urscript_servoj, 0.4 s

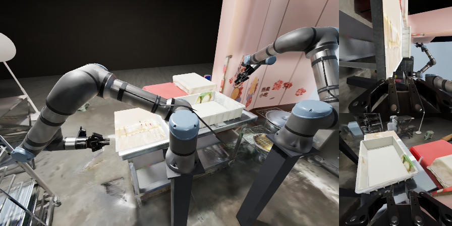R joints -103 -134 -70 -72 129 -100, 717 -433 252, 7 64 -77, 99 -11 -1, 40. L joints -11 -156 -67 -121 70 84, 304 708 65, 17 -95 -26, 4 -25 97, 28. Camera -411 431 671, 84 -15 -51, -18 -98 0
servoj([-1.8054, -2.3388, -1.2288, -1.2541, 2.2593, -1.7399]) # right
rq_move(139) # right
servoj([-0.1833, -2.7202, -1.1746, -2.1098, 1.2268, 1.4725]) # left
rq_move(173) # left

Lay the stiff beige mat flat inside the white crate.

servoj([-1.8054, -2.3388, -1.2288, -1.2547, 2.2593, -1.7385]) # right
servoj([-0.1732, -2.8257, -1.0507, -2.1974, 1.2320, 1.4947]) # left
